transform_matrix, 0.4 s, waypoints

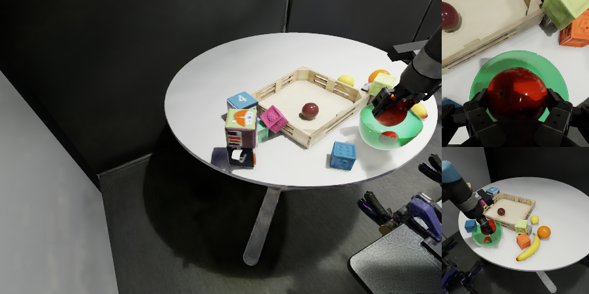R 428 -69 109, 25 -7 -97, -28 -96 0, 73. Camera 134 537 561, 65 -24 -72, -43 -90 -10
matrix: 0.926 -0.282 0.251 0.428 -0.272 -0.960 -0.074 -0.069 0.262 0.000 -0.965 0.109; gripper: 0.073

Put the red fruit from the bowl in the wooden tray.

matrix: 0.967 -0.200 0.159 0.477 -0.194 -0.980 -0.052 -0.046 0.166 0.020 -0.986 0.167; gripper: 0.033
